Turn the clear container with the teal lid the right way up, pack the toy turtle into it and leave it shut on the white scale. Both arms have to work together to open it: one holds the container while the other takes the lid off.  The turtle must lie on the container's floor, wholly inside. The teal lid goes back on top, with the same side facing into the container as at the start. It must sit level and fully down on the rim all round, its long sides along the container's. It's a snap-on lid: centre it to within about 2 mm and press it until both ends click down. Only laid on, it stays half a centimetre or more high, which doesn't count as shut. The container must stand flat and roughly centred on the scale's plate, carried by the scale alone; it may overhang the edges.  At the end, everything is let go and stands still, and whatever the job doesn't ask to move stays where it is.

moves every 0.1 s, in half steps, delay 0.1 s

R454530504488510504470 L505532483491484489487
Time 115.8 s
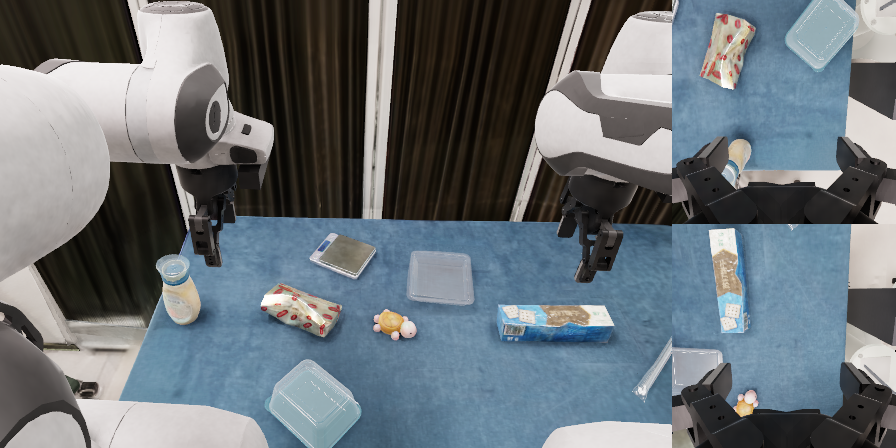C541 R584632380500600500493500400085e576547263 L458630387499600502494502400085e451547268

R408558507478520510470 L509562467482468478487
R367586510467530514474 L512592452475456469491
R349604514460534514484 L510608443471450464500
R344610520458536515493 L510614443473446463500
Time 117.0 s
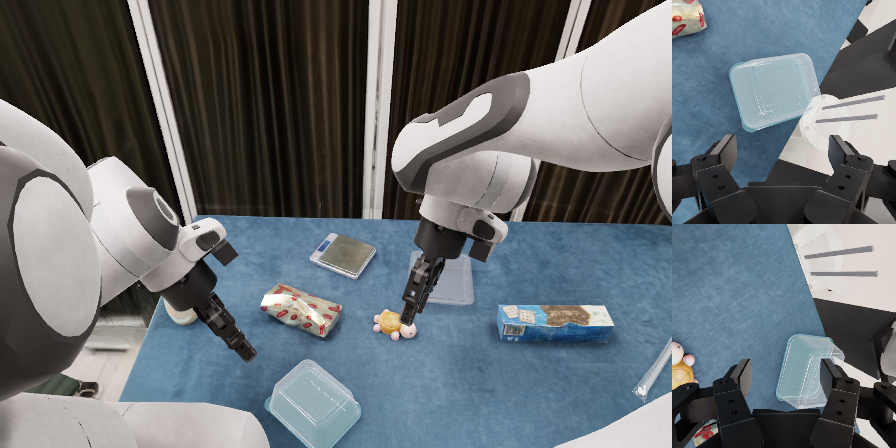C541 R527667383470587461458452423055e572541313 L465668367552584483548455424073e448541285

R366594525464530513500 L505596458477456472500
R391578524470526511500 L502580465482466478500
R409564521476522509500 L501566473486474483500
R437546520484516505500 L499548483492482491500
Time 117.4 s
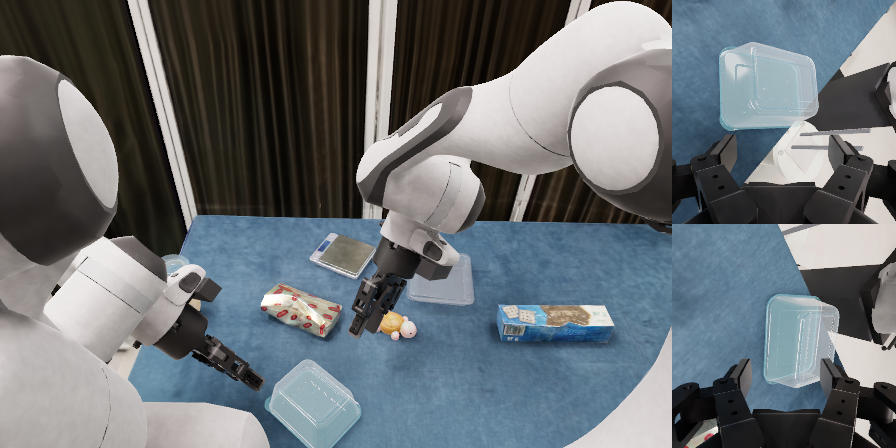C541 R509679384459578453452438438055e568548332 L467680361568573488555439442073e446540299

R456530515488512502500 L500534490496490495500
R472518513493508501500 L499520496499494498500
R481510508496506501500 L498512501
R484508505 L498508504
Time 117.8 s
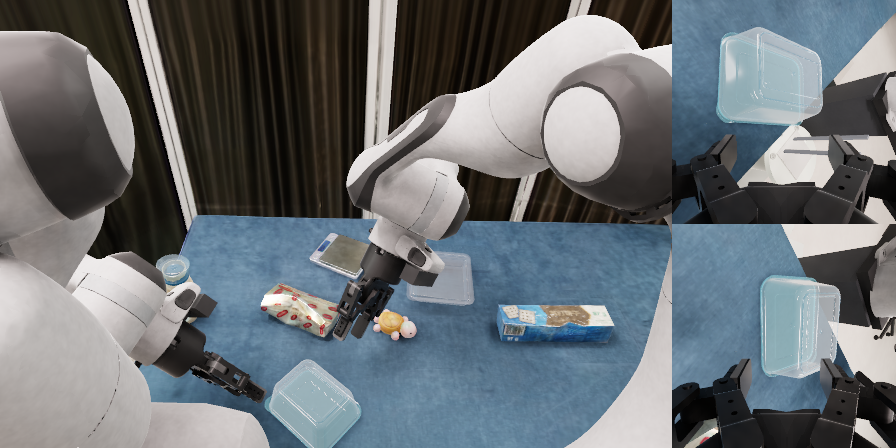C541 R504683386456575451450434444055e566551338 L467685359571570489556435448073e445540307

R487508503 L498506504
R486508501 L498506504
R488508502 L497506503
R491508502 L497504500
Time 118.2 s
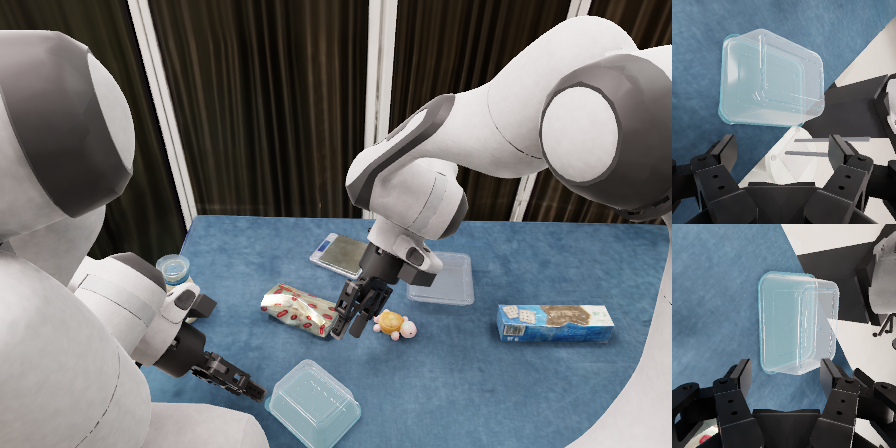C541 R503683386455574451450433445055e566552339 L467685359571570490556436448073e445540307

R494506502
hold
hold
hold
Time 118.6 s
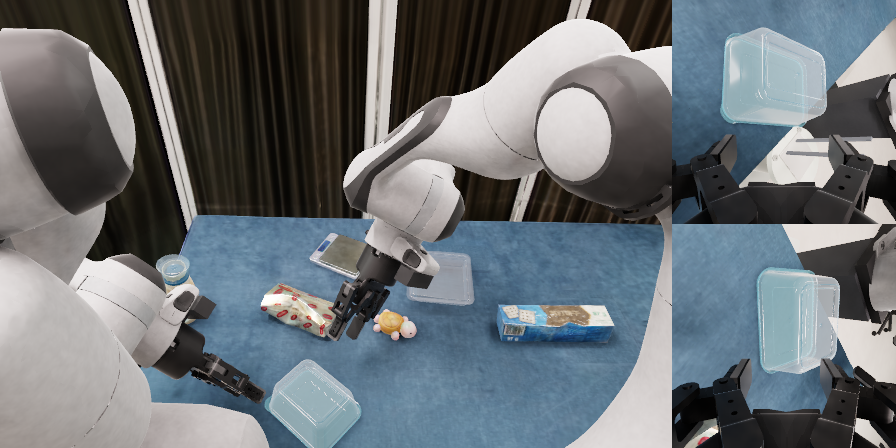C541 R502684386454574451450433446055e566553340 L467685359571570490556436448073e445540308

hold
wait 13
R504516492503500497463 L509514492500500500460
R507534484505498496463 L518530488500500500460
R510550477505498493467 L525544480500500500460
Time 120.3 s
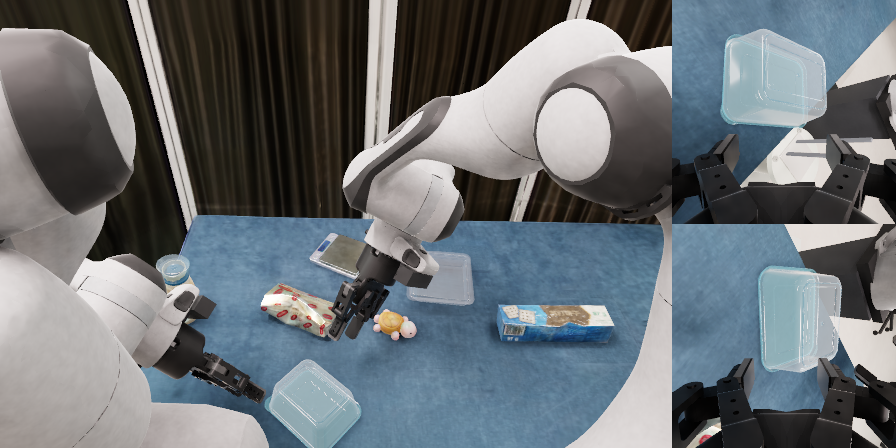C541 R502685387455575451449434445046e566553340 L467686359571570491556436448064e445540309

R512560470505496493477 L526556472498502501460
R512566470506496495486 L526560469497502503460
R510566471505496496500 L526560469497504503460
R507560477 L526558472497504503470
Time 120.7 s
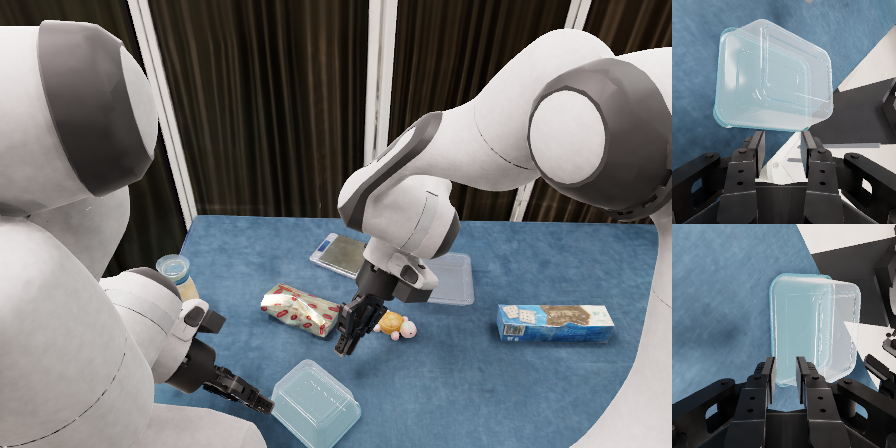C541 R503692383458578454446437443018e564553341 L471692357572570493557436448025e447540316

R502554480 L527554476497504503480
R497548484 L525548483497504503490
R494544487 L525544490
R492534486 L524536498
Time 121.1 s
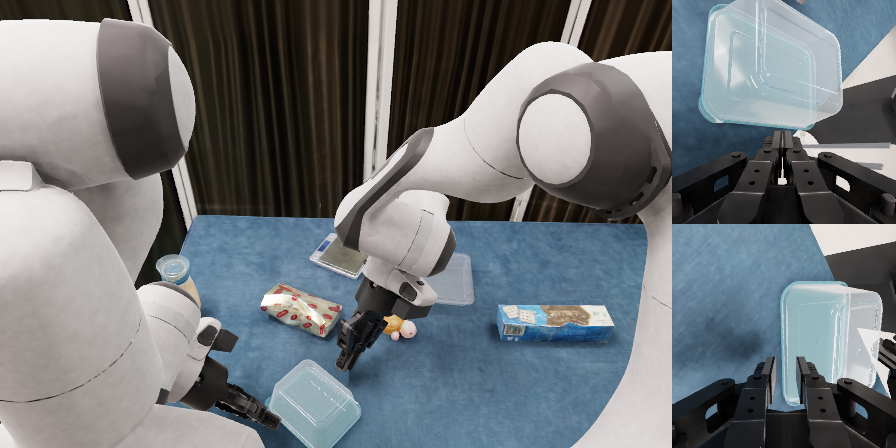C541 R503698381459579454445439443018e563555343 L475698354571570493557436448001e450543326

R490524485 L524532504
R489516483 L519526505
R488512482 L514522504
R488510479 L510516502
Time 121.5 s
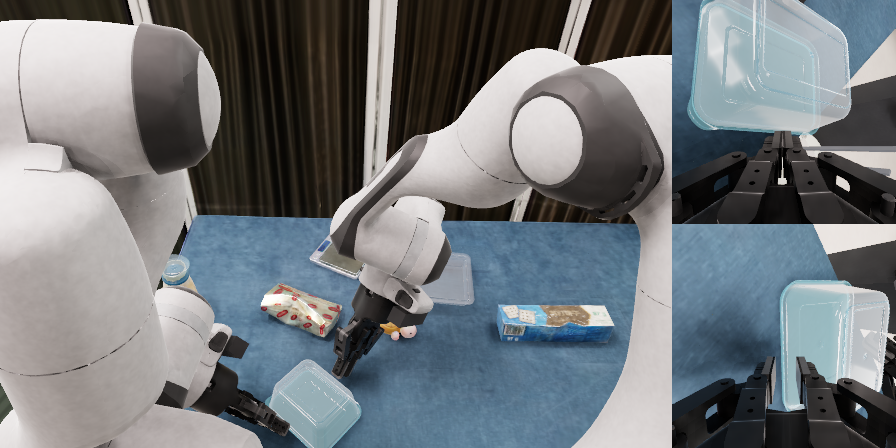C541 R502700379459579454446438443018e562557345 L478702354571570492557436448001e452544332

R488510479 L507512502
R493508482 L505508503
R496506485 L505506503
R499500486 L507504505
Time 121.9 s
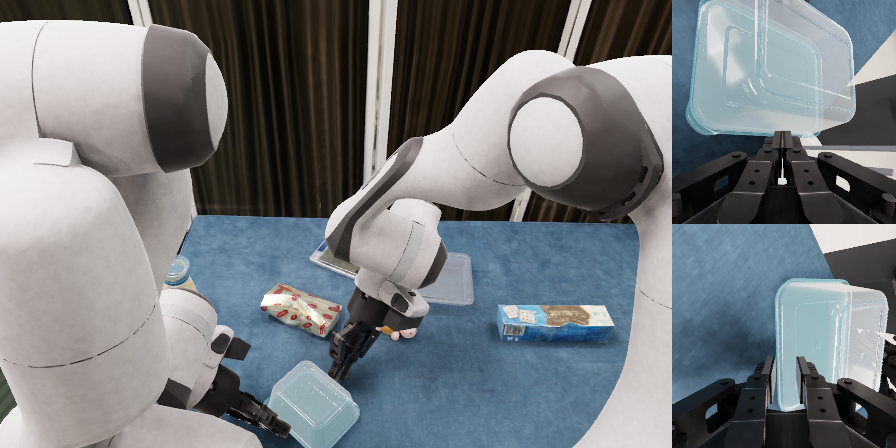C541 R500701378459579454446439443018e561556345 L478703353571570491557436449001e453545334

R499496486 L507504505
R499492486500496503513 L507504505
R500488487498496504513 L507504505
R499484486495496507519 L507502505
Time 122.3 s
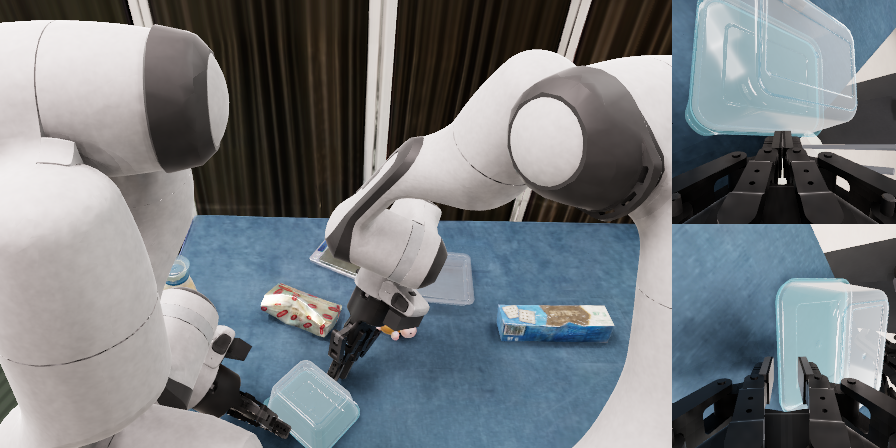C541 R500700378459579455446439443026e562556344 L478703353570571491557436448001e453545334

R498484481492496509510 L505502506
R497480480487496513515 L505500506
R493476475483496517506 L505500506
R490474475478494523505 L503500507
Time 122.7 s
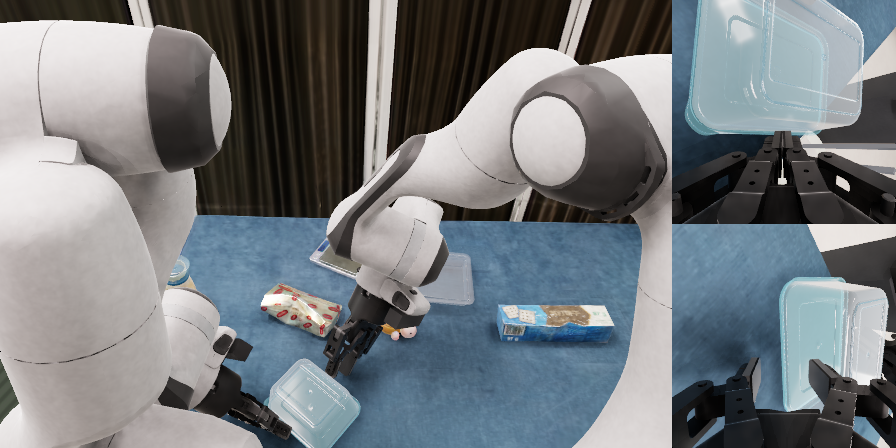C541 R500699378457578454446437444044e562556344 L479703353570571490557436448001e454546335

R487474474474494526500 L502498506
R483476475473496527500 L501498504
R478482476471496528500 L500498503
R477486475474496528500
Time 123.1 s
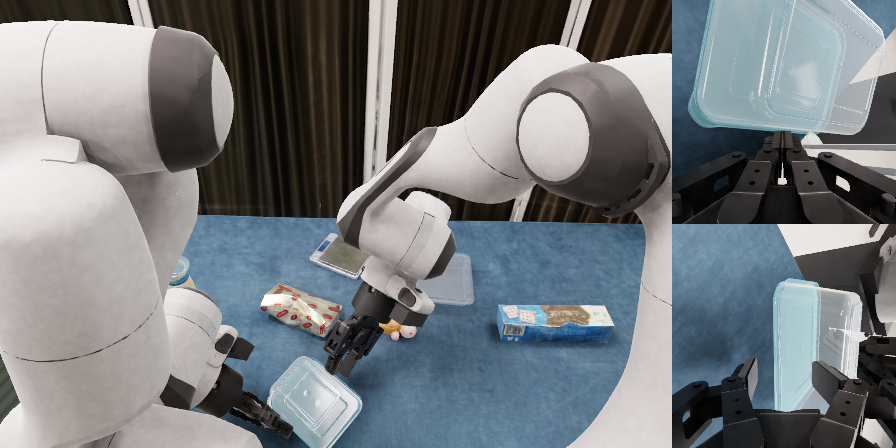C541 R499695375451569447452428450046e564556345 L479704354570571490557436448001e454546335

R476488476474494528500
R480490478479494522500
R483490483485494517500 L498496501
R486488486490496513493 L493496495499502498499
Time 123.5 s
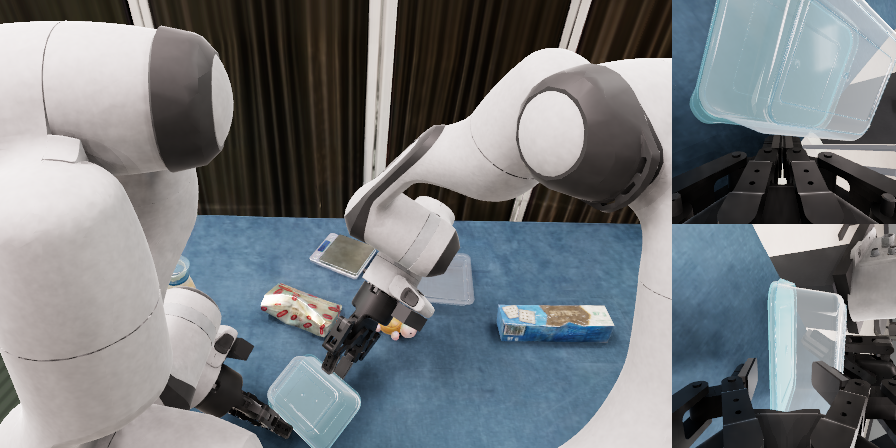C541 R497693373446560441458420457046e565558348 L479704354570571490557436448001e454546336

R487486487492496512493 L487496487497504500499
R489484486493496511489 L481496479496506501499
R492482486493496511493 L474496474494506502499
R493482485495496509490 L466496471493506503499
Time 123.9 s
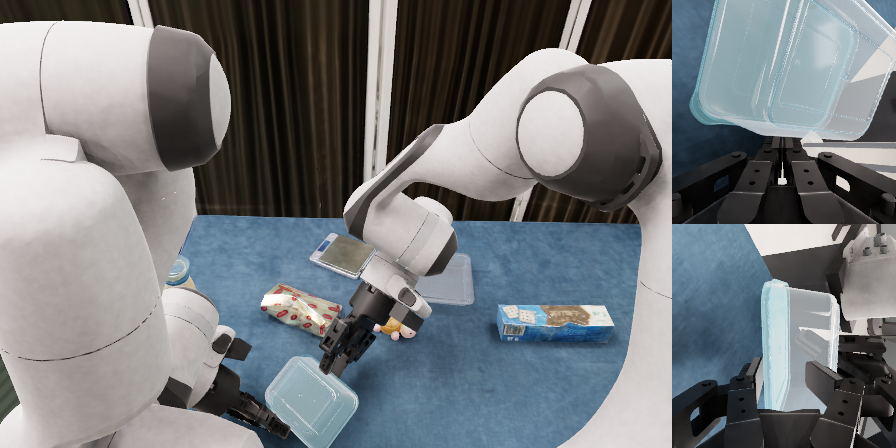C541 R496692372445558440459419458035e565559349 L478704353570571490557436448001e453546336

R493484485495496509495 L459494469491508505499
R495486484496496508492 L454492468491508508499
R496488485496496508495 L447490469489508509499
R497490484495498507489 L447488473489506509499
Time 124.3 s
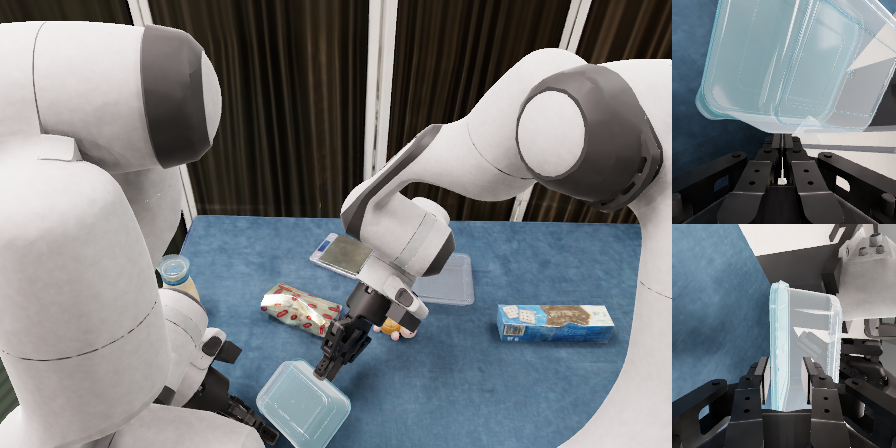C541 R494691371445557439460418459024e565559348 L473704351568571485555436447001e451546335

R499492486495498507494 L450486476490506510499
R499494486495498507489 L461488480492504509499
R499496483497498505494 L468490482493504508499
R499496483497498505486 L477492485495502507499
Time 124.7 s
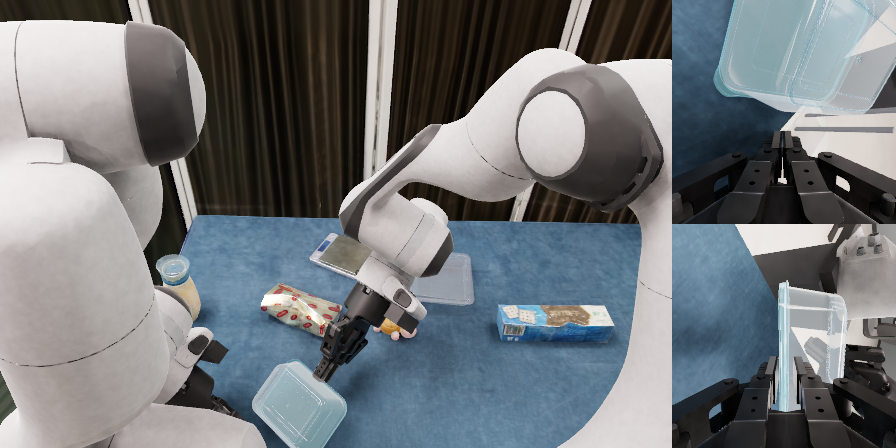C541 R493691371445557439461418459012e565559348 L467703349566572481555435448001e449545333

R497498484497498505490 L483494485497502505499
R500498487497498505493 L489494486497502505499
R501498489497498505493 L492494486497502505499
R502498490498498504493 L492494486
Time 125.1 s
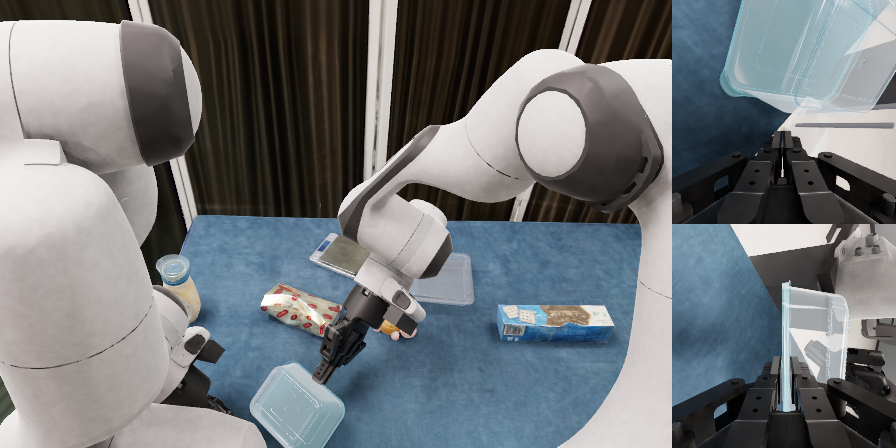C541 R493691370445556439461417459007e565559348 L465703348566573480555435447001e448545333

R502498490498498504493 L492494486
R501498492499498506493 L493496488
R501496494 L497496490
R502496496 L500498490
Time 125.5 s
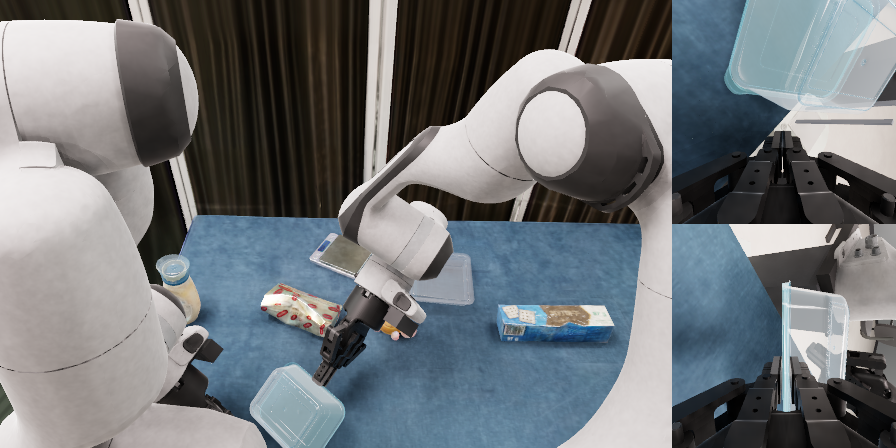C541 R493691369445556438462417459007e565559348 L464702348565573479556435448001e448544332

R502496499 L502500493
L502500496
hold
hold
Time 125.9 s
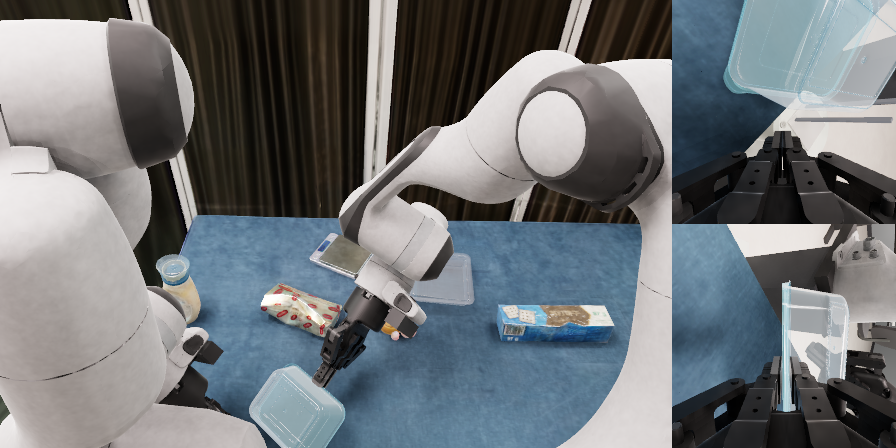C541 R493691368444555438463416459007e565559348 L464702347564574479556436448001e448544330

hold
hold
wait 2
R500482503 L482494512
R503466503 L465486523
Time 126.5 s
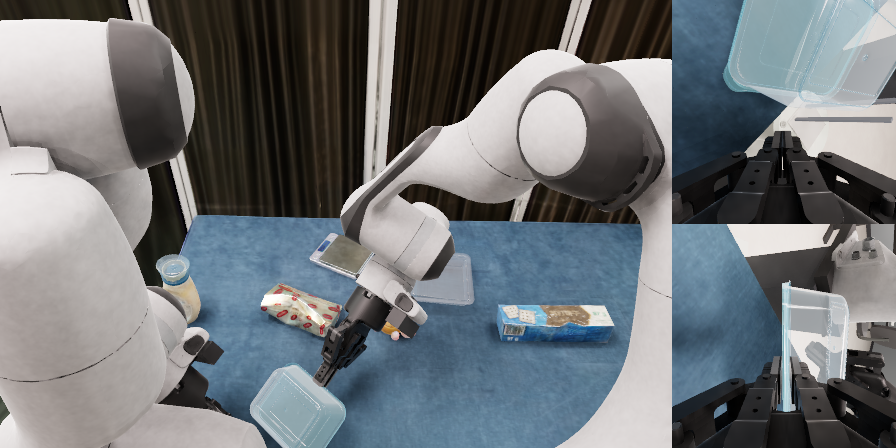C541 R493691369444555438464416459007e566558348 L464702347564574478556436448001e448544329

R506448513503498507493 L461470541504500499540
R509436521509496511493 L467456555507500497540
R512426537518490526493 L486438565513502494537
R515422547527486540493 L502424570515504493528
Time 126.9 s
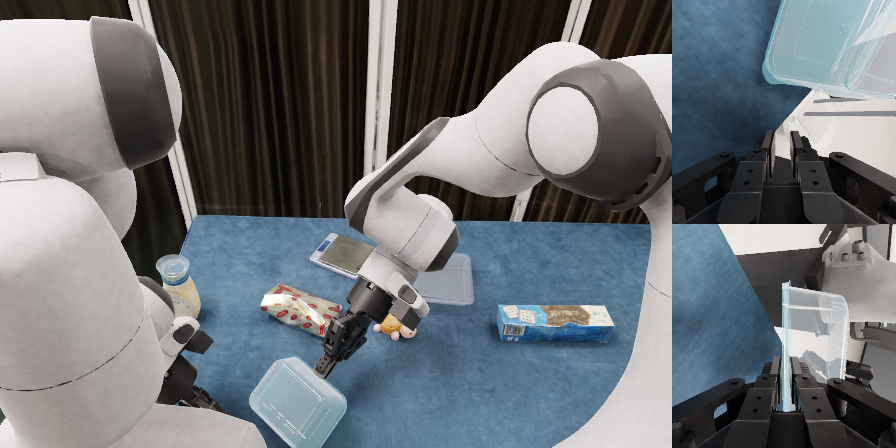C541 R494685370442553438469415457007e567556346 L458699351561576478557438446019e446543326

R515422557533484551493 L513416574518506493519
R517424563537482555493 L518412573519508492510
R517428566539480558493 L520410573521510494500
R515432567540480560493 L521412571521510494500
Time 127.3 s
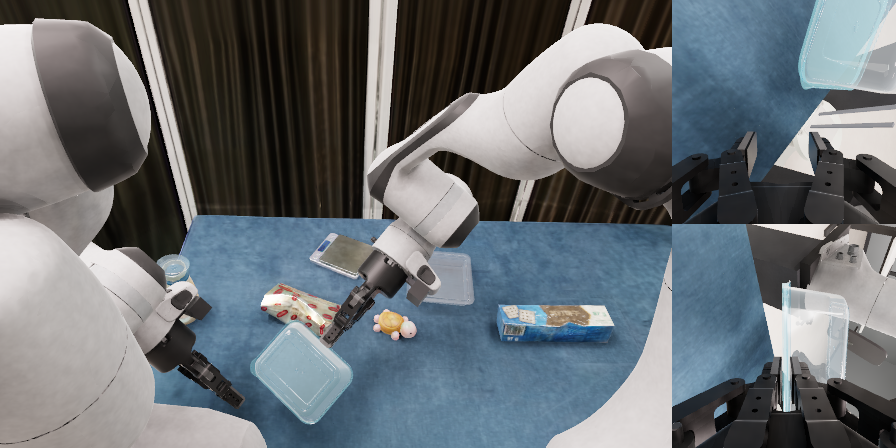C541 R496673378434547441494419442007e571554343 L458689362561577483555444438042e445540314

R515442570542480559493 L522416572519512495500
R513452574544482557493 L522422572517512496500
R513470580545484556493 L523434576517512496500
R512484585546486558493 L524444581515514496500
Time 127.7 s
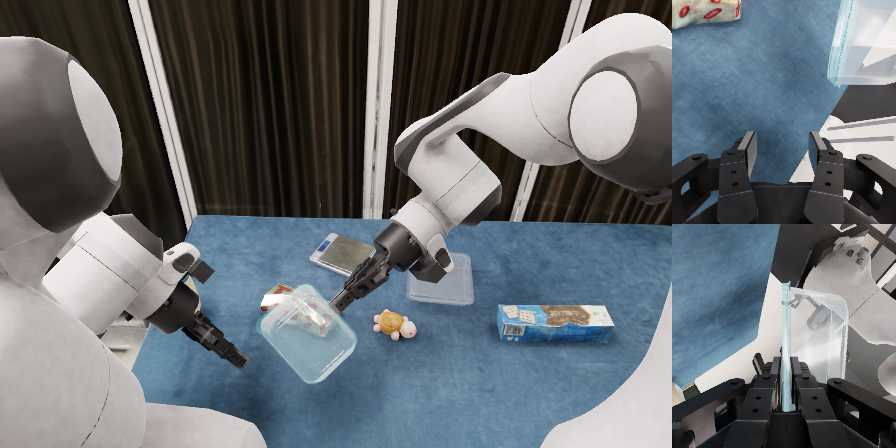C541 R500664388427539444523437426007e576554344 L460678373561579490551451429042e444540304

R514500591546486558493 L525460585515514496500
R515508596546488558493 L527472594515514496500
R515514598548490556493 L529484600516514495500
R515516601549490555493 L528498606516516495500
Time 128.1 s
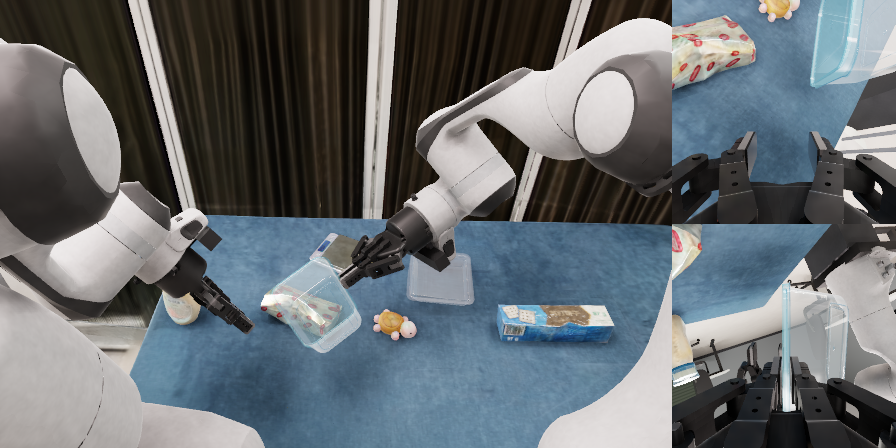C541 R503662400420531449542467415007e580559350 L462671386560580495548459423042e445540304

R515516601551492554493 L525508608516516495500
R513514602553492553493 L523514612517516496500
R513514602554494551493 L523518615519516498500
R515514601556496550493 L524518616519516498500
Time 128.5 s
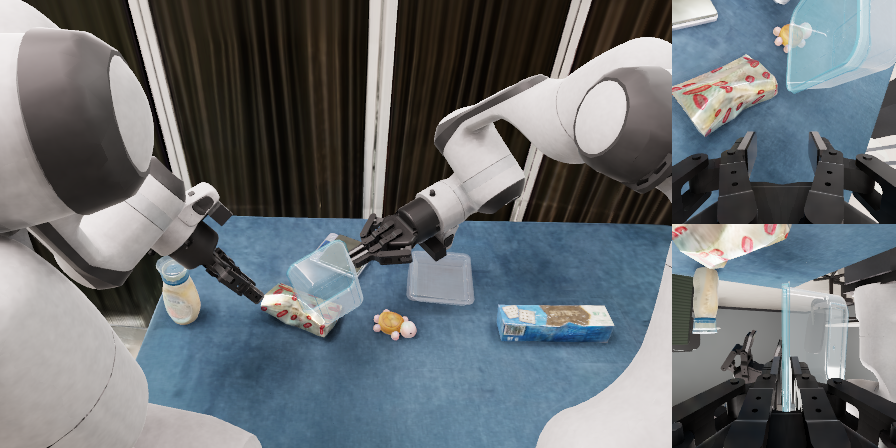C541 R507662413415523454549505413007e586567358 L465668400560580499543466417042e447540313

R515514601557498549493 L524524616519516498500
R516516600559500548493 L526528615520516499500
R515520598560500546493 L530538614522516498500
R514524597561500544493 L533544612522516498500
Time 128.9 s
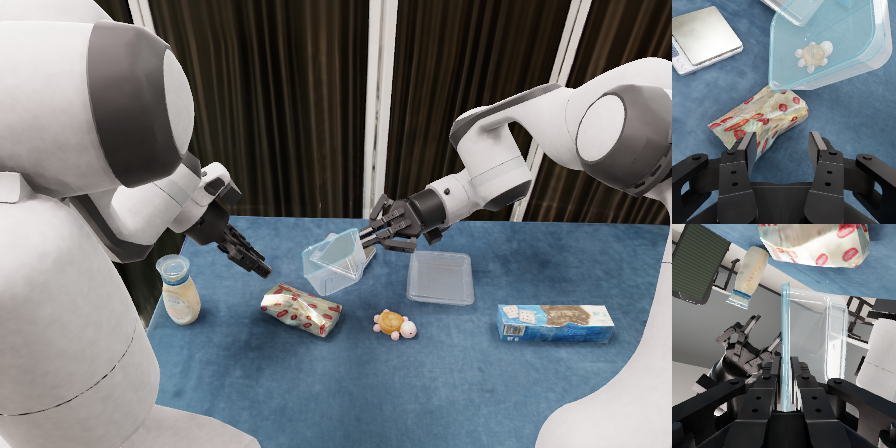C541 R510663425410517459544538419007e591575363 L467668413560580502539473412042e450542323

R514532594562502542493 L537554609522516498500
R513538592563504540493 L538562608522516498500
R513548590566504537493 L538568608522516498500
R513554587566506534493 L540570607520516497500
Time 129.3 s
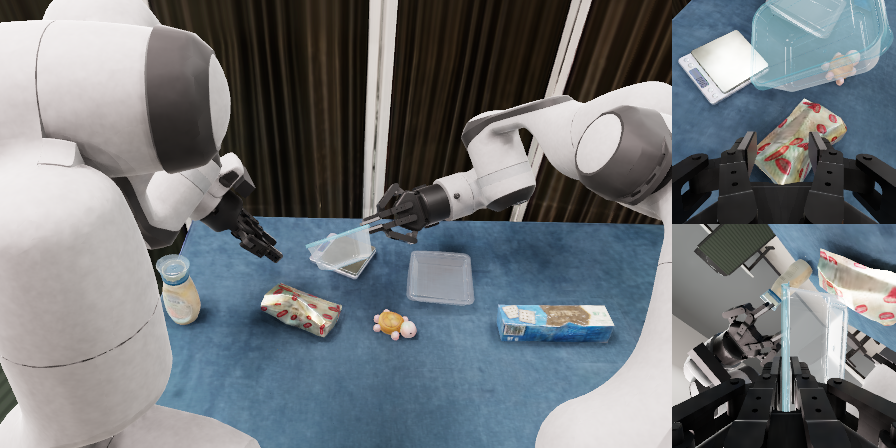C541 R514666440406510466530574440007e595586369 L471672429560579508533484407042e454546335

R512560585568506533493 L540570604520514497500
R512566585568508530493 L540570604520514497500
R510566579563508527493 L537564594519514498500
R509564575558508525493 L532560585517512496500
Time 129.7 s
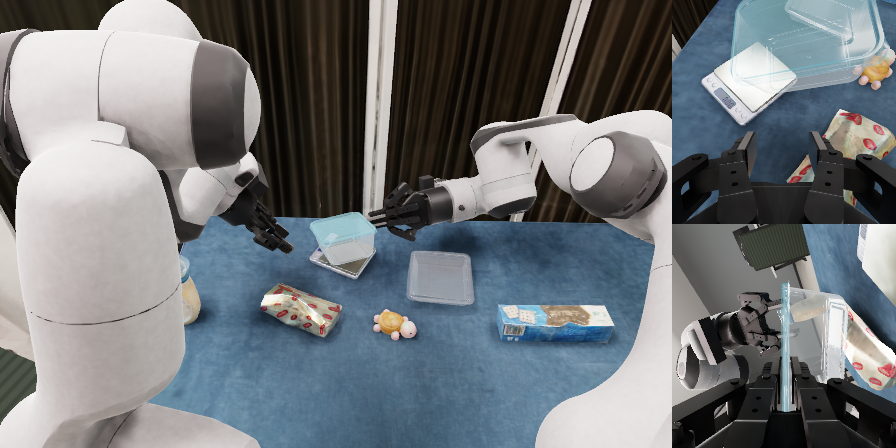C541 R517672450404505473513594469007e598598373 L475679441560579512528493404042e458552347

R506558565549506520493 L527550568515510496500
R503550554541504516493 L523544554511508494500
R500540538528500509493 L517534537508506494500
R499532524519498505493 L517528527506504495500
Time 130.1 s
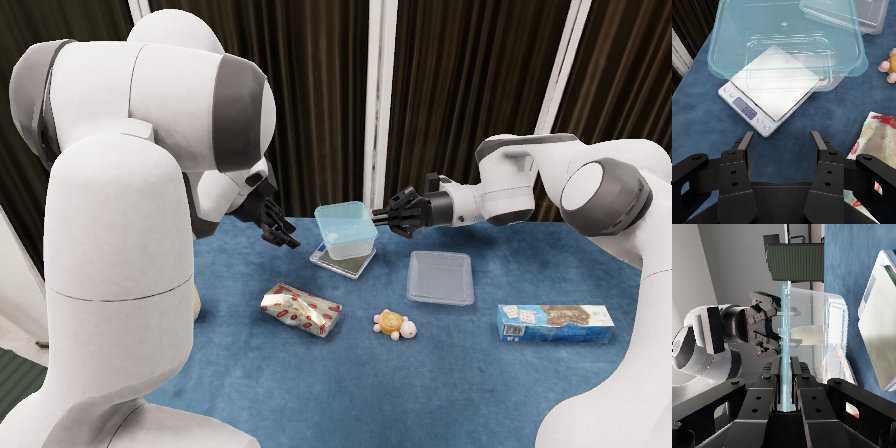C541 R519677459402500479501600493007e599610375 L477683449560579513524498403042e459557353

R494526512511496501493 L515522519505504493500
R494522505506494498493 L517520515505502493500
R492520499502494496493 L516520513505502493500
R490520498502494496493 L516522510505502493500
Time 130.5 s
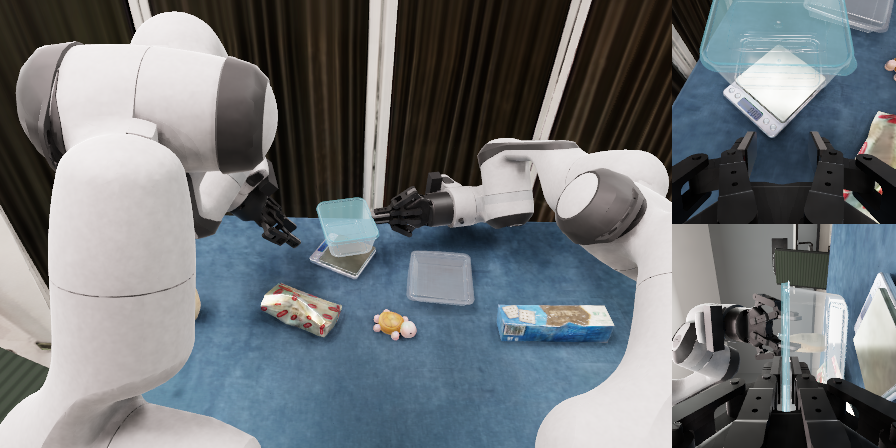C541 R520679462402498480498600500007e599614376 L477684451560578514523499403042e459558355

R489520496499494496493 L512520508
R489520496499494496493 L508516507
R490518498499496496493 L502508506
R492512499 L501500504
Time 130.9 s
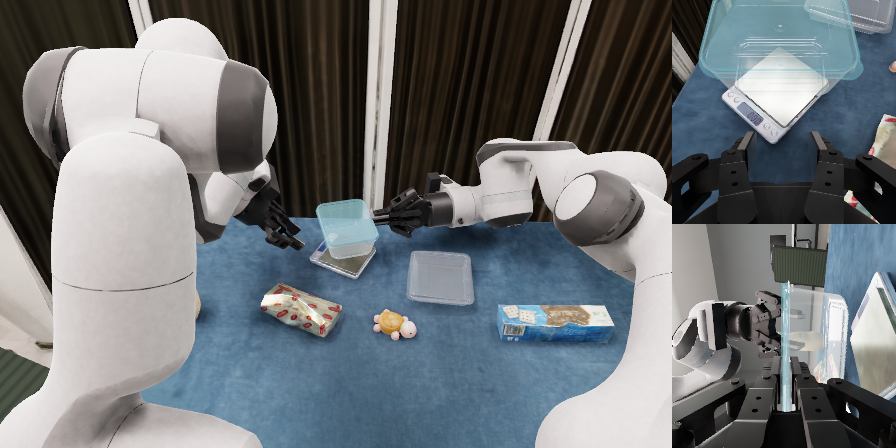C541 R519680462402499479499600501007e598615376 L479686452562577515523500403042e459560357

R496506501 L500496503
L500494500
R503498503 L500496497
R501496502 L501498494
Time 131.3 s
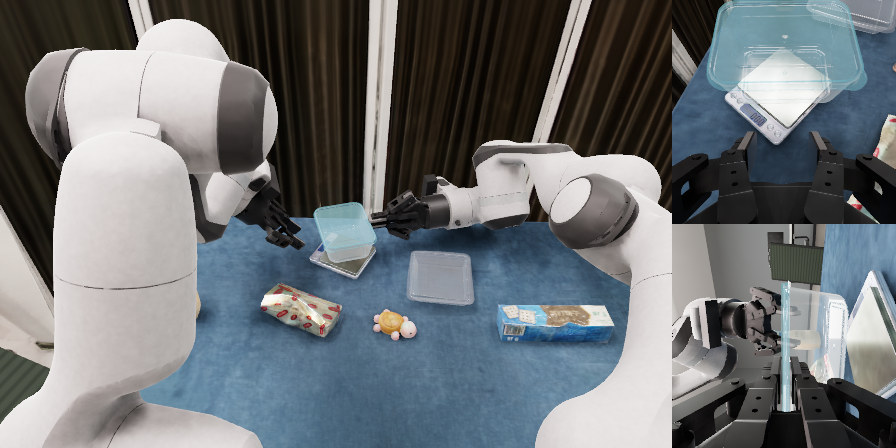C541 R518681461402500478500600500007e597617376 L479687453563577515522501403042e459560357

L501498494
L501498494
L501498494
L501498494
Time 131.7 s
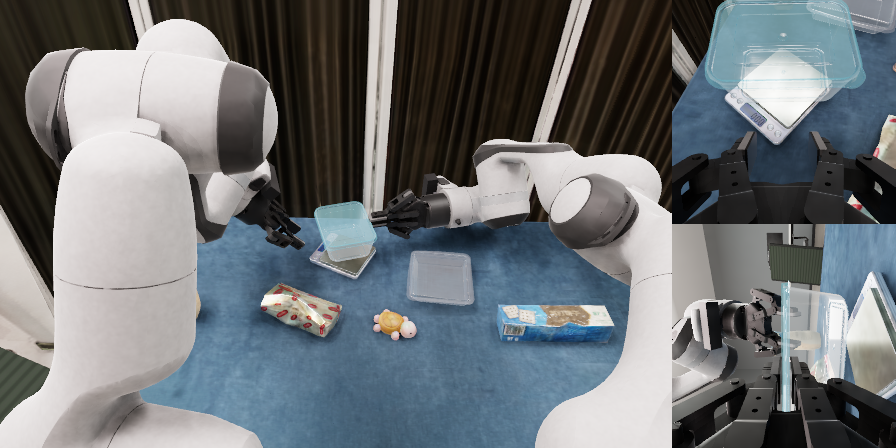C541 R518681462402500478500600500007e597617376 L479687453563577515522501403042e459560357

L501498494
L501498494
L501498494
L501498494
L500496497
L500496497
L502496499
hold
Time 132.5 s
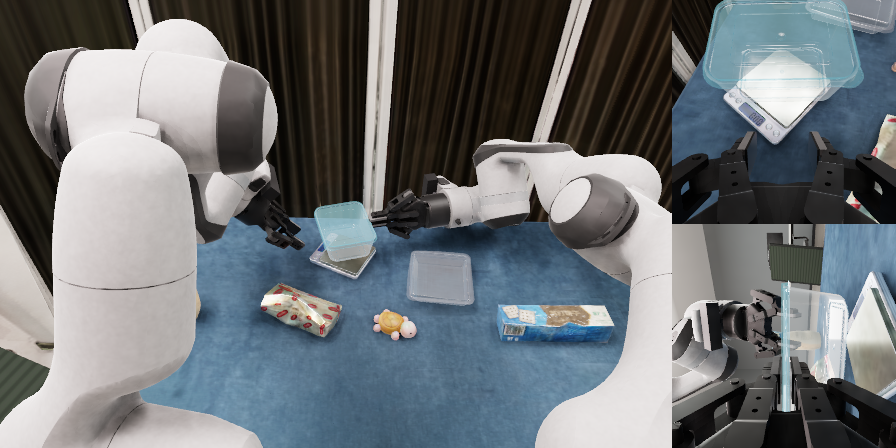C541 R518681462402500478500600500007e597617376 L479686452563577515522501403042e459560357

hold
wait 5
R502508499 L508516504
R502518499 L517530505
R502528499 L523544507
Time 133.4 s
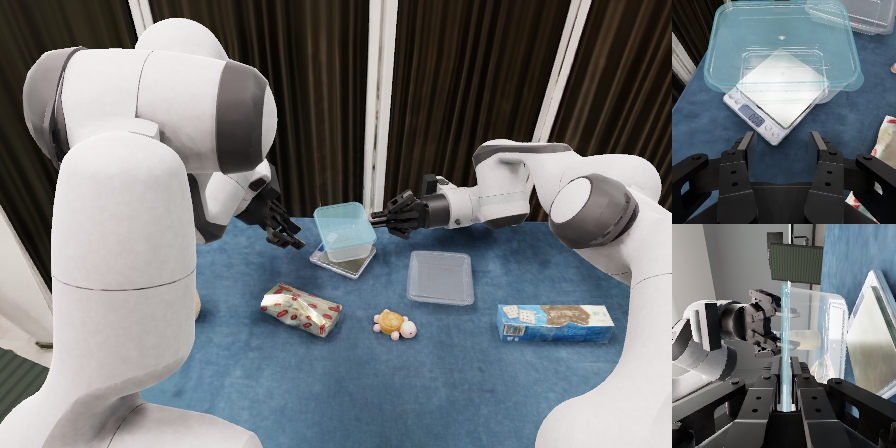C541 R518681461403500478500600499007e597617376 L480686452563576515523501403042e459560357

R501536502 L526556510
R501540502 L526564513
R501544504 L525566518
R501542507 L523556525
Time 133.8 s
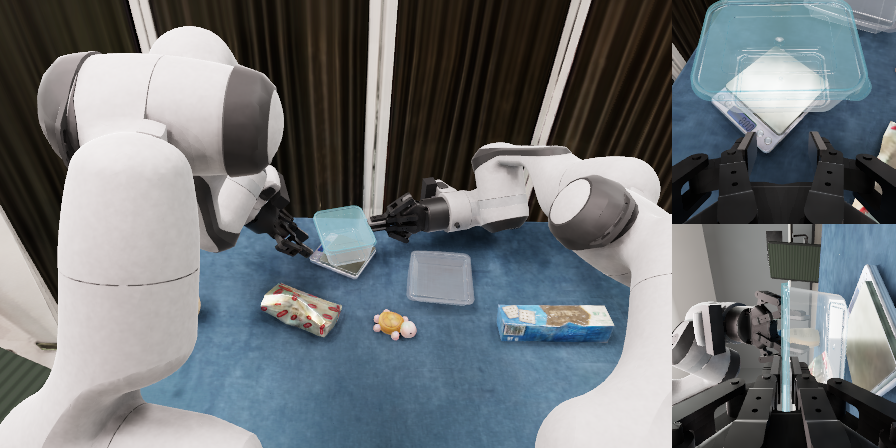C541 R518683460403500477500600498007e597618376 L484692451562577515524500403042e461562359

R502538512 L523548528
R501532514 L521534529501504502500
R501526514506500501493 L523524528
R492524512506500501493 L523518525
